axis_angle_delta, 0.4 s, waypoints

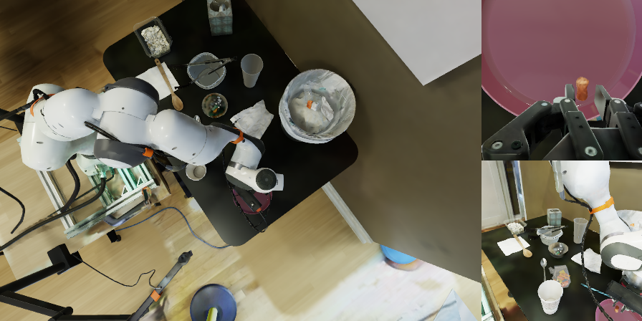R 478 -462 31, 0 0 -100, -17 99 0, 28. Camera 383 -440 1104, 8 10 -99, 86 -52 2

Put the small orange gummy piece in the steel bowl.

position: -0.1 0.0 -1.4; rotation: -0.60 -0.68 0.42 0.2; gripper: 2.8
